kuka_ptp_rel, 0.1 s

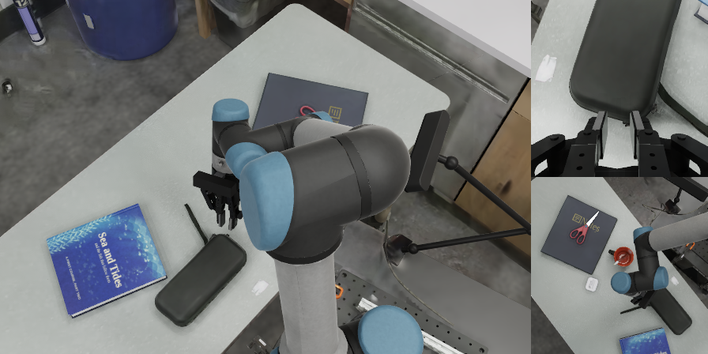R joints -219 -70 117 -115 -79 -138, 433 -117 105, -17 39 -90, 98 14 -12, 20. Camera 51 342 1304, 26 -43 -86, -85 -52 0

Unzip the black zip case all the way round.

PTP_REL {A1 -0.01, A2 0.65, A3 -0.66, A4 0.32, A5 -0.16, A6 -1.96}
